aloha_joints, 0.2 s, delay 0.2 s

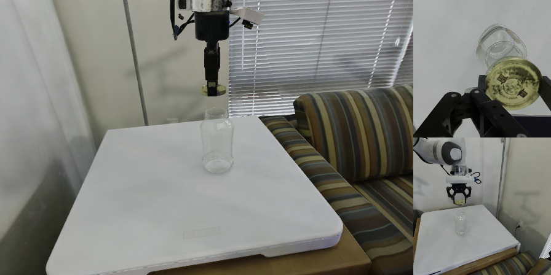R joints 1 43 6 -77 -3 120 -38, 738 72 233, 1 0 -100, -70 72 0, 65. Camera 305 473 422, 66 -57 -48, -67 -74 -4
[0.015, 0.753, 0.110, -1.337, -0.060, 2.099, -0.656, 0.74]

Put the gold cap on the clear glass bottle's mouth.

[0.006, 0.778, 0.109, -1.381, -0.064, 2.168, -0.662, 0.29]
